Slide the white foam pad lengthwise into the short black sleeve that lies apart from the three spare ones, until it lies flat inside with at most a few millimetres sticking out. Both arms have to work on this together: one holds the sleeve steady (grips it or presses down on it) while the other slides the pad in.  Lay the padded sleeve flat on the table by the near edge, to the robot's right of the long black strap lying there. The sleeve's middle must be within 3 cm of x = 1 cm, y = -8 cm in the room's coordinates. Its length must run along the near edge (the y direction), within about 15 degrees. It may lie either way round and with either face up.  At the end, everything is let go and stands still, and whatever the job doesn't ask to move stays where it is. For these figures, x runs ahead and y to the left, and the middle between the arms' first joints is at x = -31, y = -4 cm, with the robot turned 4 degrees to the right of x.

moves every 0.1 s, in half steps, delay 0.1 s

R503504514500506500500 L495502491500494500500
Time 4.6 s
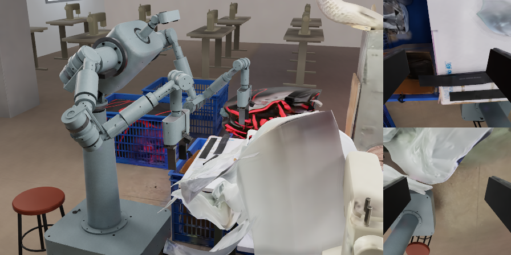C520 R486657597502600499464500407087e420616554 L570681783502600498466499406088e509661810

R508506523500514500500 L488502479500488500500
R513514553503528501495 L476506458499476503500
R518520579504540501495 L464508443498466505500
R522526601504548501494 L455510429498458505492
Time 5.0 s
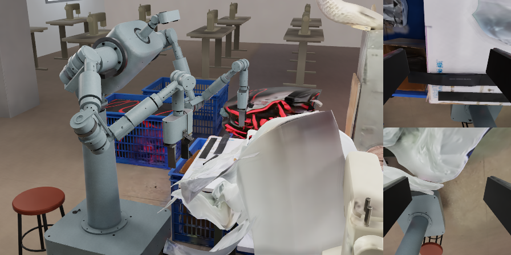C520 R487659606500600501449501414084e426620559 L567682778501600499481499402088e506662804

R525530614505554502495 L451512418496452506492
R526530623507554502493e565548574 L448514415496452508493
R526530623507554502494e558546577 L448514415496450508494e456500444
R524530619507554502493 L446512415496450506493e459502457
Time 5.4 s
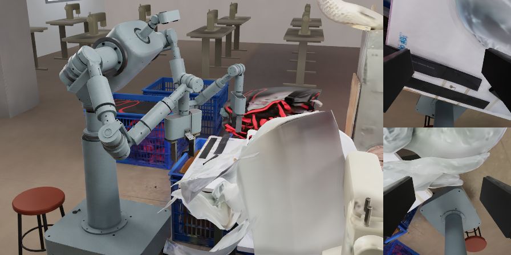C520 R491666631499600505418502442075e440632574 L556686762497600496520497402077e496663788

R525530621506556500494 L447512419498452507495
R524536613505554502494 L449514419498452507494
R526542607505550502495 L449512419498452505495e451496460
R530550595507546502500 L449514425498458505500e471506491
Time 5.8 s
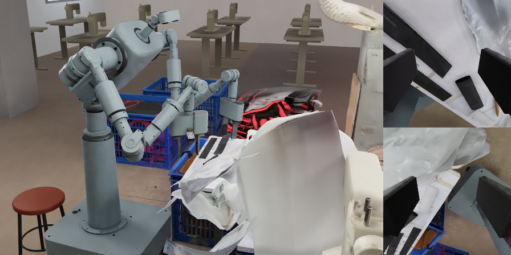C520 R496673655500600509402502482066e448644594 L545689745494600493556498417069e486662778

R531556580507544502500 L457518435498466505500
R527564563503536501500 L461522440498470505500
R524568549503530501500e487524539 L462522443499472503500e486508509
R517562530503522501500 L468520452499478503500e491508512
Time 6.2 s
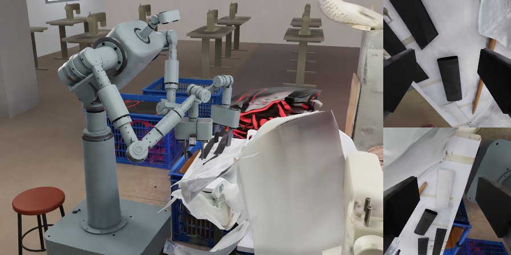C520 R502686672502599513401501513065e447652608 L536694731493599490577499436068e480663777

R512554515500514500500 L474518458499484503500
R506538506498508501500 L483510470500488500500
R504524501498504501500 L486504480500492500500e512506515
R506510498 L494500489e518506519
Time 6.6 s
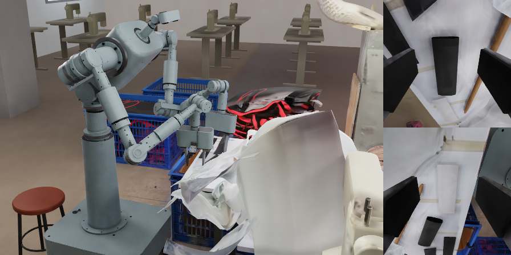C520 R504696676502599514402499521065e444655611 L531698723492599488584501446068e478664777

R505502496
R506500494 L501496496
R504500494 L501496496
R504502494 L501496496
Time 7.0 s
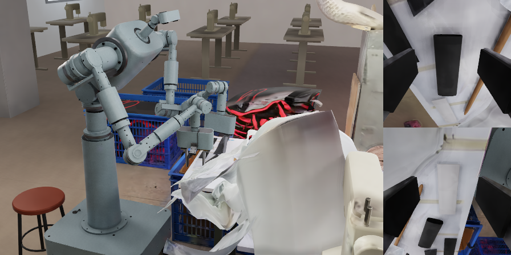C520 R504697677502599514402499522065e444655612 L531699724492599489585501448068e479665780

R505502496
R503500497
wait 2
R500506500 L500502500
R499510498 L497506499
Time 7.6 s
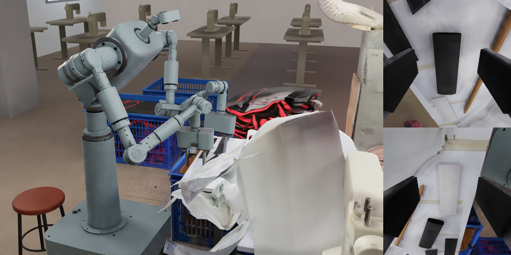C520 R504697676503599514402500522065e444656612 L531698723492599489585501447068e480665780

R495522498500502500487 L496514495500502500493e522508532
R494532496500504500487 L496522495500502500493e531510544
R492532496500502500491 L498526501
R495530498500500500494 L498528501
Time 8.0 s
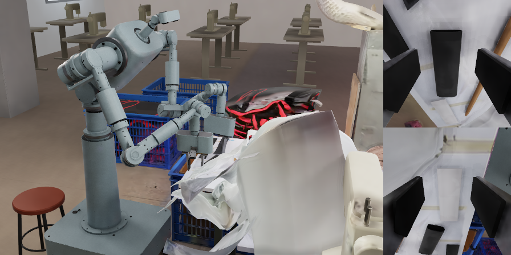C520 R504702676504599514403500524052e441657611 L530701722492599488584500446062e483667785

R497528499 L497528499e524508538
R497524499 L498526501e535506545
R497516499 L502518506
R499510498 L501512502
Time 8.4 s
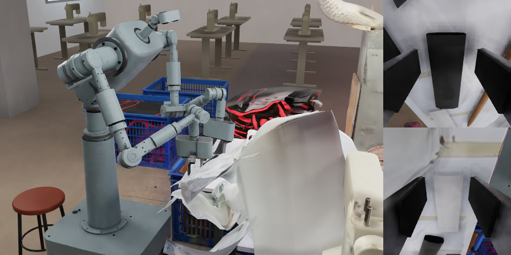C520 R503707676504599514403500524049e439658611 L530707722492599489584500446062e487668791

R499506498 L500506500e517500517
Le517500517
hold
hold
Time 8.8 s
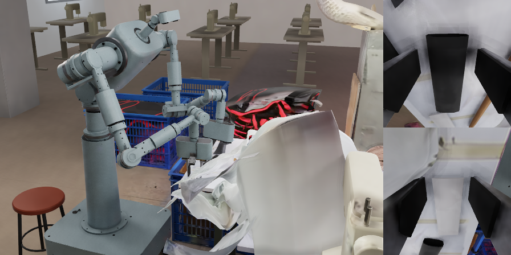C520 R503708676503599514403500525048e438658611 L529708722492599489584501446062e489668794

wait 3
R500502500
R500504500
R500504500 Le521498518
R500504500 Le527496522
R500504500 L503500503
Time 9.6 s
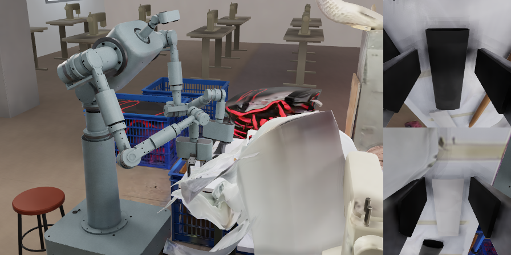C520 R503709676504599514403500524048e438659611 L529708721492599488584501446062e490668795

R500504500
R500506500
R500506500 Le526496520
R500500500
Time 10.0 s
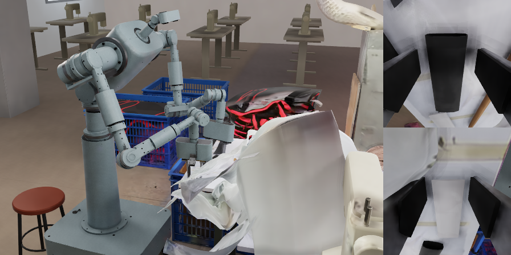C520 R503709676504599514403500524048e438659611 L529708721492599488584501446062e492667796

L500500500
L497500497
R498498501
R498496501
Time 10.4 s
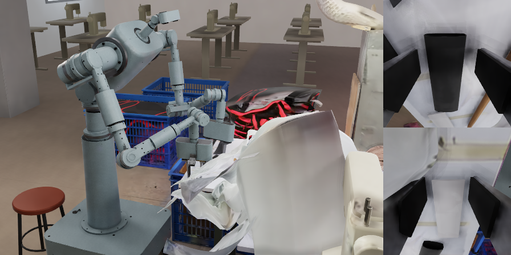C520 R503709676504599514403500524048e438659611 L530708722493599489585500447062e494667797

hold
R500500500500500500479 L500500500500500500473
R502500499500500500479 L500500500498500501473e494502496
R500500500500500500493 L500500500500500500490e492502496
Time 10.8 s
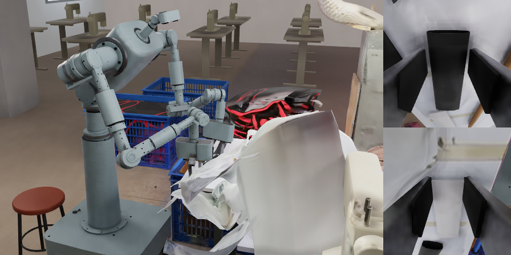C520 R503709676504599514403500524034e437659611 L530708721492599488585500447045e494667797

R499500498500500500494 L500500500500500500491
R502500499500500500494 L500500500500500500491
R500500500500500500504 L500500500500500500492
hold
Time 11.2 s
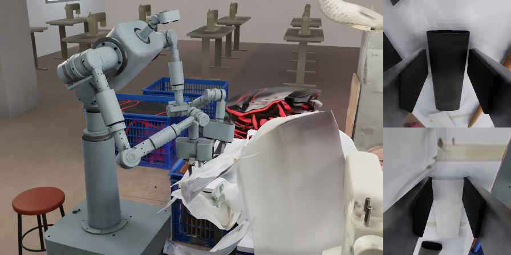C520 R503709676504599514403500524033e437659611 L530708721492599488584500446044e494667797

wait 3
R500496500 L498496501
R500492500 L496492501
R503482501 L491484505500496500490
R503474503500496500500 L486478509500492500490e503500509
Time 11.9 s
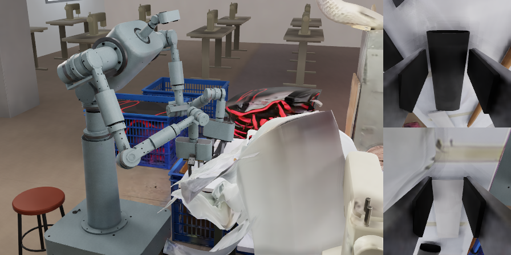C520 R502709675503599513403500524033e438658611 L529706722493599488585500447044e493667797

R506472506500490500500 L476478515500484500490e495506515
R510472509500486500500 L468476524500478500490
R513476512500482500500 L460482525500476500490
R514482514500480500500 L456490527500474500490
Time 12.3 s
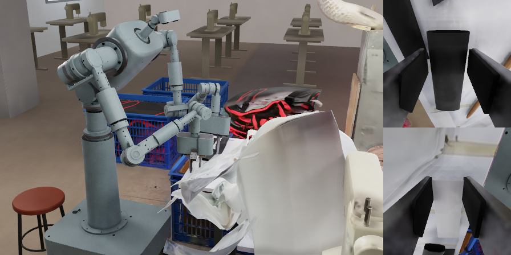C520 R504703677502599514401500516033e442656611 L524701726495599488591500459044e490669799

R514490514500482500500 L463496522499480503490
R513498512500484500500 L472498517499486503490e478508515
R507500508500490500500 L484500510500490500490e489504510
R504498505502494499500 L493500505
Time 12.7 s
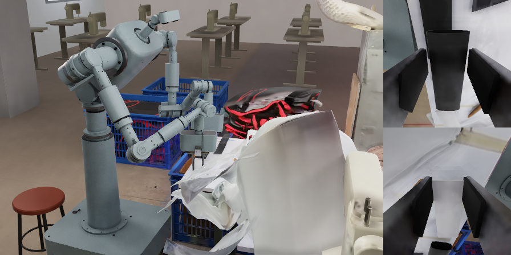C520 R506701679500599514400499503033e447654612 L517700730495599486596501473044e483671801

hold
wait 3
R501498504
R503498508
R506496511497500499500
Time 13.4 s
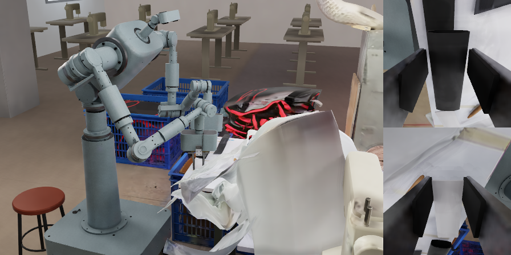C520 R507701680500599515400500501033e448653613 L516700730496599486596500473044e482671802

R507494512
R505496515
R505498515
R508500510
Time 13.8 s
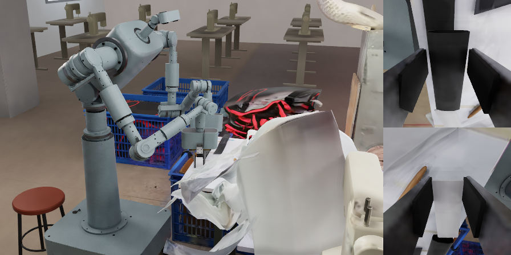C520 R508700683500599514400500500033e450653615 L516700730496599486596500473044e482671802

R509500507500502500500
R506500506500504500500
R506500506500506500500
R502500510500508500500
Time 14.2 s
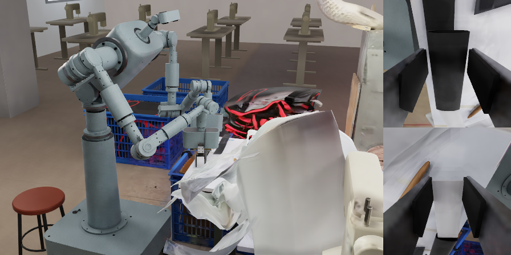C520 R509700685500599514400500503033e451653617 L516700730496599486596500473044e482671802

R495500517500510500500
R492500518500512500500
R488500519502514499500
R489500517502514499500
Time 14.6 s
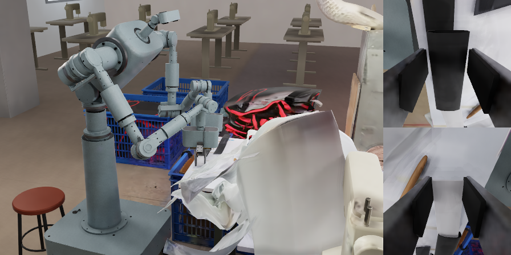C520 R509700688502599513401500511033e450654620 L516700730496599486597500474044e482671802

R490500514500512500500
R495500508
hold
hold
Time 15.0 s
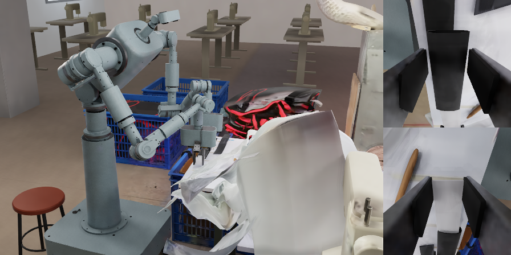C520 R508700690503599514402500518033e449655622 L516700730496599486597500474044e482671802

hold
R498498505501502502500
R498498511501504502500
R496500518500508500500
R494500524500512500500
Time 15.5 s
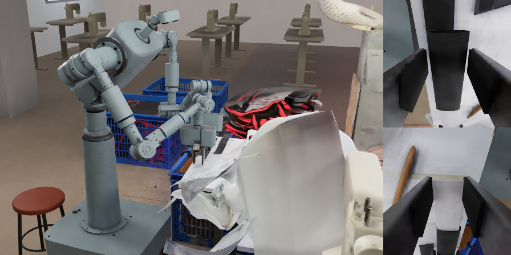C520 R507700691503599513402500521033e449655624 L516700730496599486597500474044e482671802

R498500530500508500500
R504498535500504500500
R507500538
R510500539
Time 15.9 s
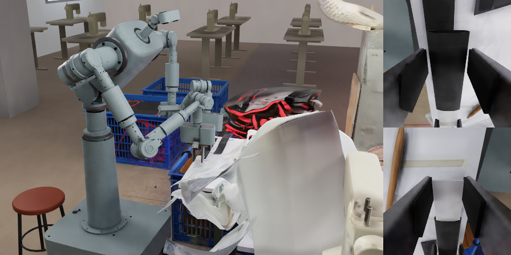C520 R507700698503599513404500526033e449656629 L516700730496599486597500474044e482671802

R507498531
R506498523502500499490
R504500511500500500514
R501500502500500500514
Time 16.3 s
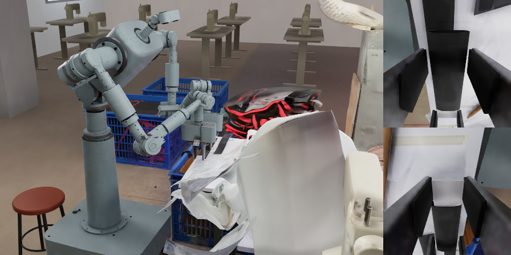C520 R508700704503599514404499526038e451655634 L516700730496599486597500474044e482671802

hold
hold
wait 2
R494504483
R490506467
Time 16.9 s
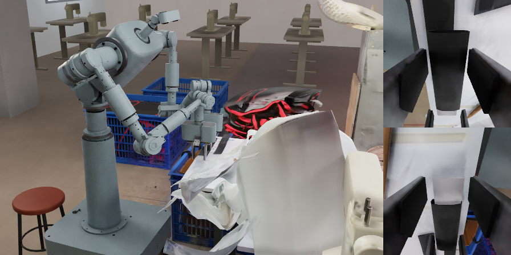C520 R509700704504599514404500526048e451655634 L516700730496599486597500474044e482671802

R490508461e480512480
R490508461e477512478
R492506479501500502472
R498502494500500500472
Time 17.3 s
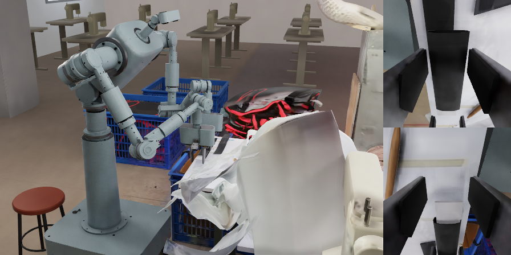C520 R507701697504599514404500527039e447657629 L516700730496599486597500474044e482671802

R500500500500500500489
hold
hold
hold
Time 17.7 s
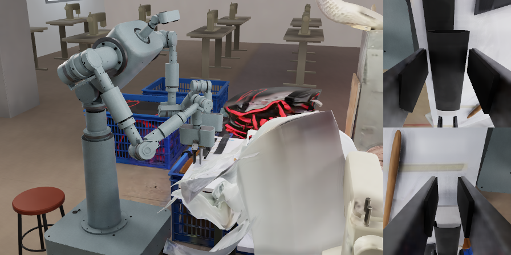C520 R507701696503599513404500527021e447657629 L516700730496599486597500474044e482671802

hold
R504500511
R506500523
R508498527
R508500527
R508500527
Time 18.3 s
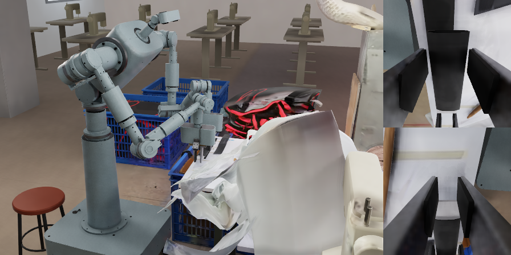C520 R507701701503599514403499526021e449657632 L516700730496599486597500474044e482671802

R505498526
R504500522
R504500518
R504500511
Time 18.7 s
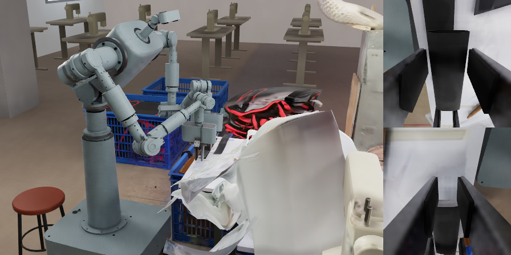C520 R509701706503599514403499526021e450656636 L516700730496599487597500474044e482671802

R503500508
R501500504
hold
hold
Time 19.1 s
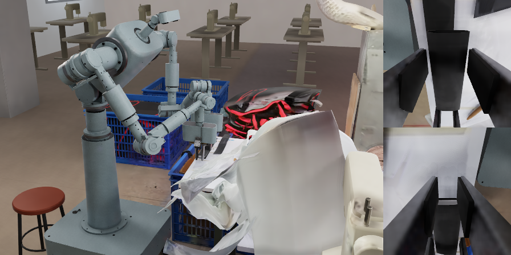C520 R509702706503599513404499526021e451656637 L517700731496599487597500474044e482671802

hold
R498494494 L499502498
R496492484
R492484467 L495502487
R486478450 L490502474
R482476434 L484504455
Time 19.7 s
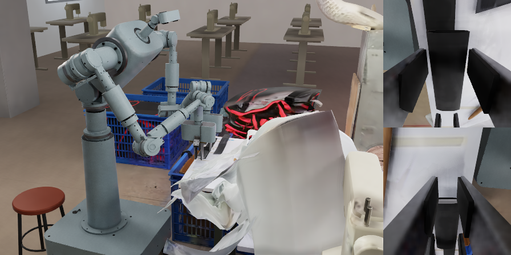C520 R508699702503599514403499526021e450656633 L516700729496599487596501473044e482671801

R479474425 L479508442
R477474419 L476508439
R477474415 L477506438
R478476416 L478508440e480490452
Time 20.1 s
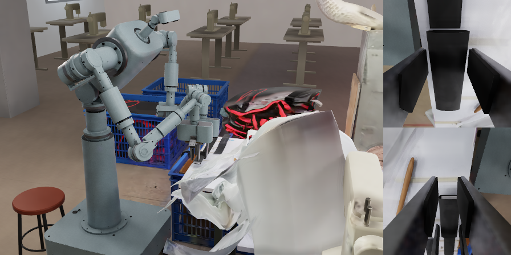C520 R503693686503599514404499526021e446656621 L511702717496599487596501474044e480670793

R479478420 L479508442e477490453
R485484442 L481510454
R491490463 L487514471
R494496483 L495516487
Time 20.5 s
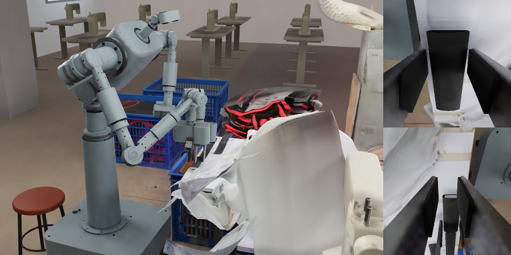C520 R500688671503599514404500527021e443656611 L507704706496599487596500473044e477668785

R499500496 L499516496
L500516500
L500516500
L500512500
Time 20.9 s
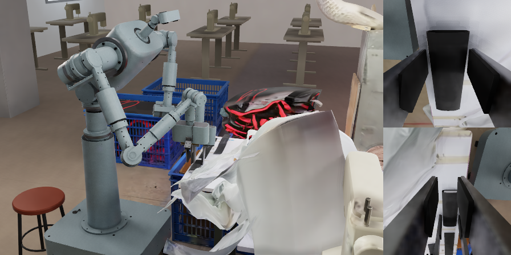C520 R499688670503599514404499527021e442656610 L507707704496599486596500473044e476668785

L500508500
hold
hold
hold
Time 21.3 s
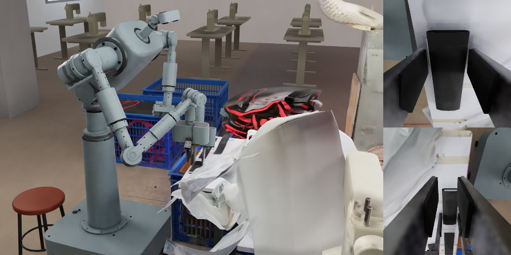C520 R499688670503599514404499526021e442656610 L507708704496599486596501473044e476668786

hold
L500500500500500500515
L500500500500500500515
L500502500500500500505
hold
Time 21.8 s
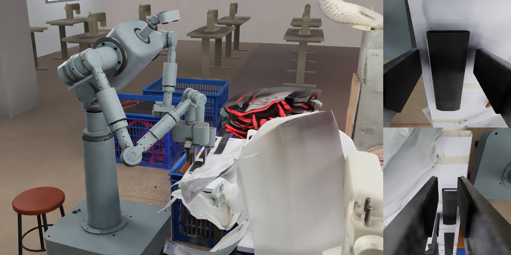C520 R499688670503599514404499526021e442656610 L507708704496599486596501474059e476669786

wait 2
L500494500
L500488500
L500470500
L500454500
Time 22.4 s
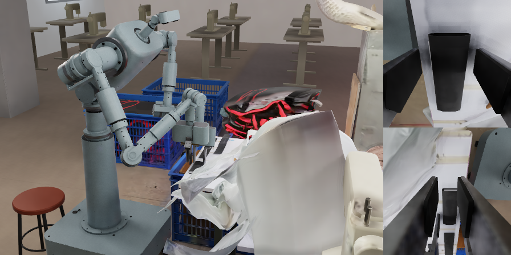C520 R499688670503599514404499526021e442656610 L506707705495599487596501473059e476668785

L503442503
L504436511
L505444513
L507454514
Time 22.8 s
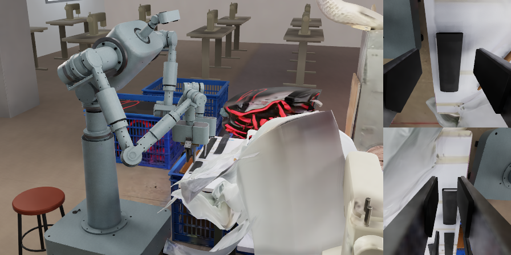C520 R499688670503599514404499526021e442656610 L507695708495599488596501473059e478667781

L505470513
L503482508
L501492504
hold
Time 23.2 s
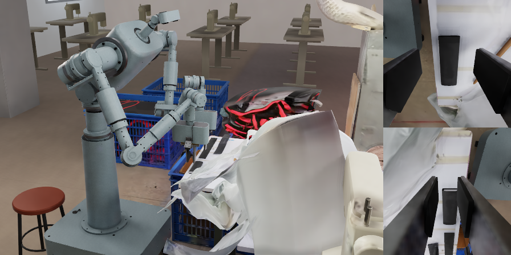C520 R499688670503599514404499526021e442656610 L508689710496599487596501473059e479666780

hold
hold
hold
hold
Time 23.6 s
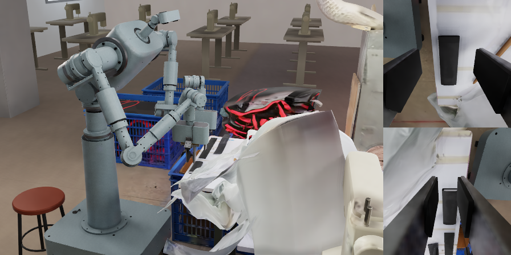C520 R499688670503599514404499526021e442656610 L508689710496599487596501473059e479666780

hold
hold
hold
hold
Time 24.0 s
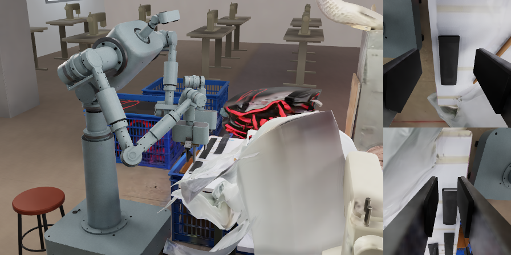C520 R499688670503599514404499526021e442656610 L508689710496599487596501473059e479666780

hold
hold
hold
hold
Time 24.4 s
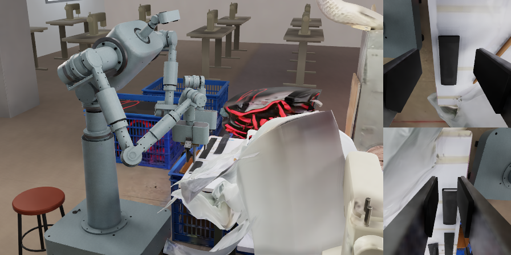C520 R499688670503599514404499526021e442656610 L508689710496599487596501473059e479666780

done
